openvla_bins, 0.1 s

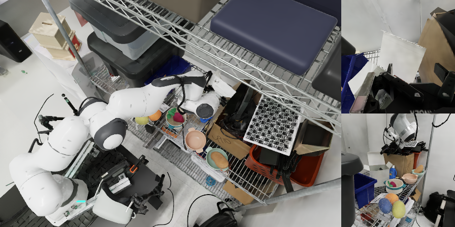R 256 -120 1212, 34 -33 88, 76 64 -6, 88. Camera 1251, -2 -45 -89

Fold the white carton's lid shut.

128 128 128 128 128 128 255
